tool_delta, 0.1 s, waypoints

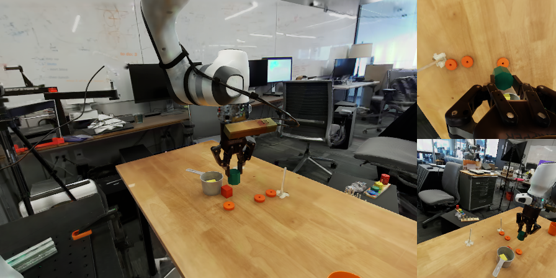R 63 297 579, 0 100 3, -94 1 -34, 40. Camera 425, -2 31 95, 100 5 0

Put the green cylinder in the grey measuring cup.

R448517495499503481460
